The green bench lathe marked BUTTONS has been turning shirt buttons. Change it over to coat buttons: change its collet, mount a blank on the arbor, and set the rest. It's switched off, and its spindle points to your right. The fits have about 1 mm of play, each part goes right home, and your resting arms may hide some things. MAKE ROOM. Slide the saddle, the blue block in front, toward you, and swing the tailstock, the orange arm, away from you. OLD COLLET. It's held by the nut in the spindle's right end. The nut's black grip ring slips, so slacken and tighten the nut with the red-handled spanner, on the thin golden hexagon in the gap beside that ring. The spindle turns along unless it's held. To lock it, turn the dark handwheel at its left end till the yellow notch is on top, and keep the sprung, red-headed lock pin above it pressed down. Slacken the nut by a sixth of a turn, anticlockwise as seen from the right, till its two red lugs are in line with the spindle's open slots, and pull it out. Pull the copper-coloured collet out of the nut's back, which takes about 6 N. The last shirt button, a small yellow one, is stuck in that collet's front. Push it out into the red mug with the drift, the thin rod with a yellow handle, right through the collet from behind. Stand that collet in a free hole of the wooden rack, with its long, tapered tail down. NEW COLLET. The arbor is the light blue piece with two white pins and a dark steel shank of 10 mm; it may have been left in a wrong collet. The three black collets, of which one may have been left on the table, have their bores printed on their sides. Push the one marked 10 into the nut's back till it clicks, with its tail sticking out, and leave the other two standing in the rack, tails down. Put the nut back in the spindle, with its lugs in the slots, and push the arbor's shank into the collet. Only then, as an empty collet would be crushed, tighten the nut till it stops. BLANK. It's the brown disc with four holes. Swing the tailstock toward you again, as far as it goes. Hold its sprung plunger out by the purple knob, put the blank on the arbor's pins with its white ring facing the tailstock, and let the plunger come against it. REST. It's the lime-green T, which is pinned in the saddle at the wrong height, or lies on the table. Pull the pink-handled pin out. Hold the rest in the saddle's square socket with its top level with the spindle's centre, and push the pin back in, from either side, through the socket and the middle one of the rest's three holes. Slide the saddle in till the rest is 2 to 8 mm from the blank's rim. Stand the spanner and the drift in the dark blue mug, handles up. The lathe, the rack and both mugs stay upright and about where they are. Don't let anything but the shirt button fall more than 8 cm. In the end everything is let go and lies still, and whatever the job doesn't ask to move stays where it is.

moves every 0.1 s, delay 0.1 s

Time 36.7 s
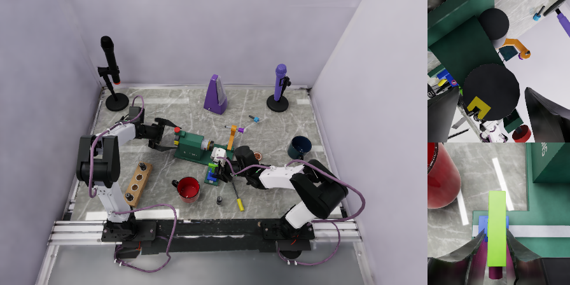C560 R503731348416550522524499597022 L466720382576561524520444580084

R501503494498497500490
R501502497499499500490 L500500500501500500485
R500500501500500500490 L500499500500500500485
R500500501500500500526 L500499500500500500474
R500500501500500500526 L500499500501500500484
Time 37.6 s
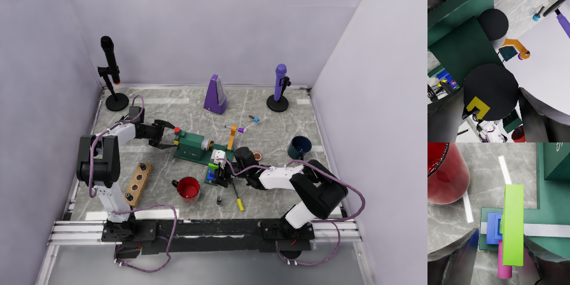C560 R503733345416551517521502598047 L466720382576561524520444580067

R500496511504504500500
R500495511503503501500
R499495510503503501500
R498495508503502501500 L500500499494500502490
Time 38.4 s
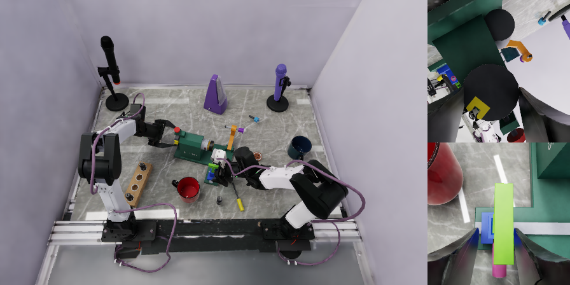C560 R504732347417552521524499597047 L466720382574566516521455587067

R529474490 L499501498477500506490
R536484484496496494500 L499501498478500506490
R540499478492494487500 L499501498478500507490
R542517475489492478500 L499501498478500507490
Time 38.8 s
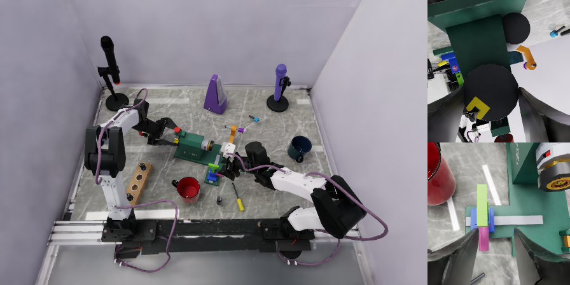C560 R511720350416547528528492596047 L466720381570571499524478595067

R541523476488491473500 L499501498478500507490
R542523477488490471500 L499501498479500507490
R545522478489491469500 L499501498479500507490
R549523479490492468500 L499501498486500505490
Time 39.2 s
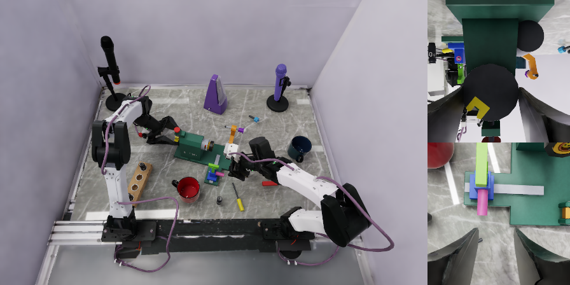C560 R521722348427564522521491597047 L465720380566573482524503597067

R550524478490492467500 L499501499492500503490
R552526478489492466500
R552524479489492466500
R552521480489493466500
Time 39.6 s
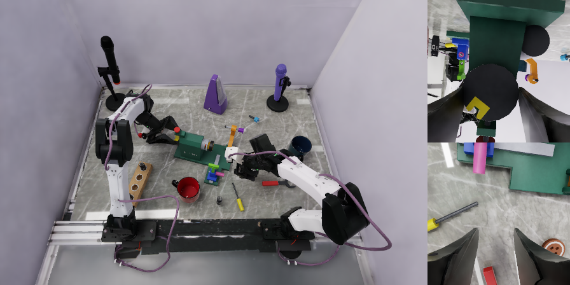C560 R532725347446582516512488599047 L465720380564573475524511596067

R553519480490493467500
R553517481490493467500
R553516481490493467500
R550513482490494468500
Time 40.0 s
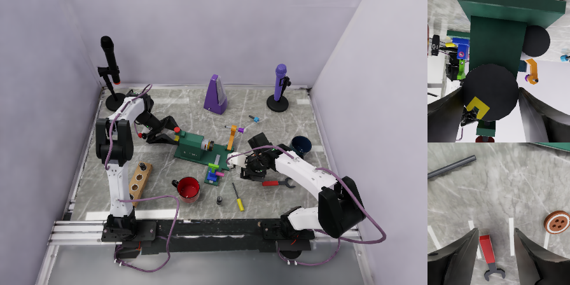C560 R545728345470595511503489599047 L465720380564573475524512596067

R546511483491494471500
R540508484491495475500
R530506485492496481500
R526505485492497484500
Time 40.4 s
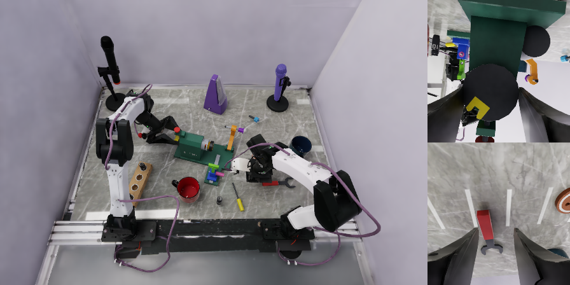C560 R555731345493599508497491600047 L465720380564573475524513596067

R523504485492497486500
R522504485492498487500
R522505484492498487500
R521505484491498487500
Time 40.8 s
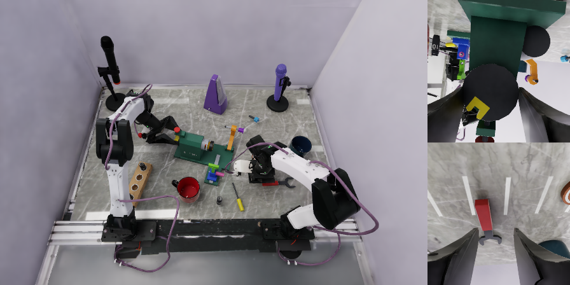C560 R559731345502600508494492599047 L465720380564573475524513596067

R521506483491498487500
R521506483491498487500
R518505483491499489500
R516505482491499491500
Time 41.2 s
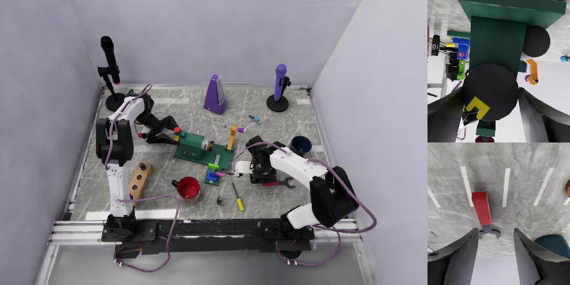C560 R562731345508599509492492599047 L465720380564573475524513596067

R514505481491499493500
R512505481491499494500
R512505481491499494500
R511505481491500494500
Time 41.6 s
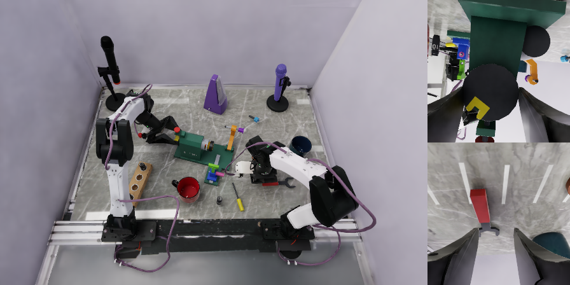C560 R563731345510599509492492599047 L465720380564573475524513596067

R511505482491500494500
R509505484492500495500
R506504489495500497500
R504502493497500498500
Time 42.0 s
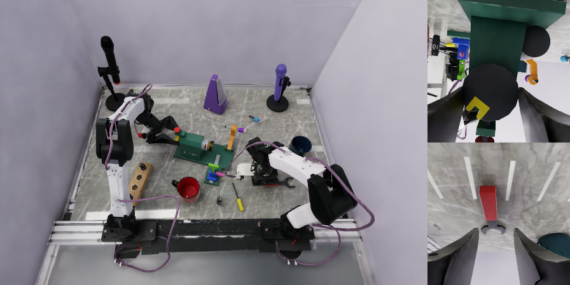C560 R565732342514599503491498600047 L465720380564573475524513596067

R501500497
hold
hold
R498500502
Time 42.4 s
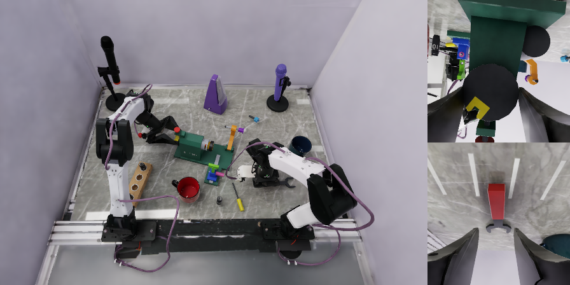C560 R566733341516599501491501600047 L465720380564573475524513596067

R498500502
R498500502
R498500502
R499500502
R499500502
hold
R499506501 L500500500500500500522
R499511501 L500500500500500500522
R499518500 L500500500500500500519
R499521500 L502496497
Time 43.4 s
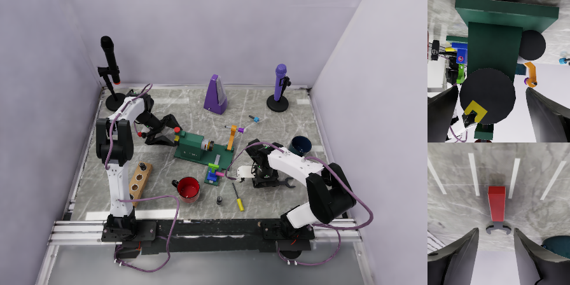C560 R565734341516599500491501600047 L465721381562575476524511596087

R499522502 L502495497498499498500
R498521504 L502495497498499498500
R497516504 L502495497498499498500
R498509504 L498495498500500497500
